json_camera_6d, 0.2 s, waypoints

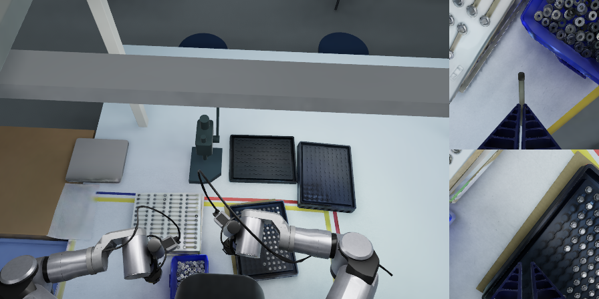R 40 321 1160, -17 30 94, 70 -63 33, 12. L -246 400 1105, -1 46 89, 61 71 -36, 5. Camera 1280, 2 -46 -89
{"right": {"position": [0.040, 0.321, 1.160], "rotation": [-0.693, -0.714, 0.106, 0.702, -0.632, 0.328], "gripper": 0.012}, "left": {"position": [-0.246, 0.400, 1.105], "rotation": [0.793, -0.536, 0.289, 0.609, 0.708, -0.357], "gripper": 0.005}}

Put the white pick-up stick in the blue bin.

{"right": {"position": [0.065, 0.335, 1.153], "rotation": [-0.691, -0.716, 0.102, 0.702, -0.630, 0.333], "gripper": 0.011}, "left": {"position": [-0.216, 0.405, 1.104], "rotation": [0.794, -0.535, 0.290, 0.608, 0.710, -0.356], "gripper": 0.000}}
